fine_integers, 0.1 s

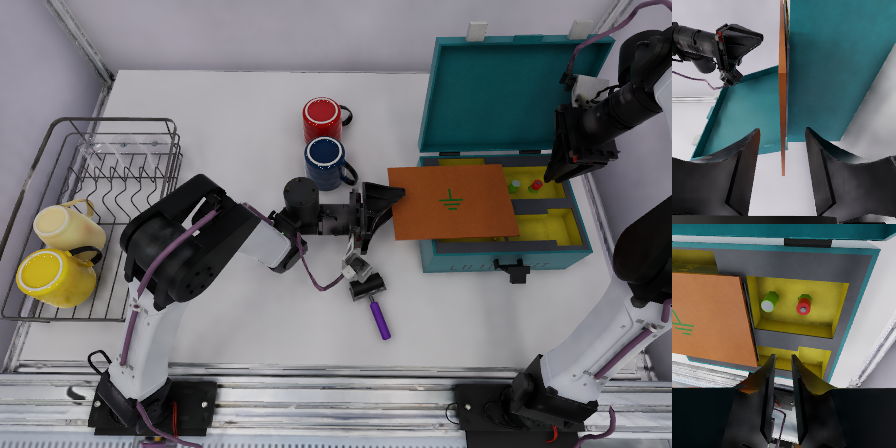R 368 -376 157, 15 21 -97, 4 -98 -21, 15. L 339 -110 101, 1 -100 -1, -1 1 -100, 45. Camera -1 0 728, 43 0 -90, 1 -100 0
36787,-37585,15738,-29235,-389,-2237,1548,33855,-11014,10103,265,-22343,22039,4484

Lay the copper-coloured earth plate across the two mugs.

36720,-37514,15749,-29189,-273,-2189,1586,33852,-11013,10089,272,-22340,22036,4422
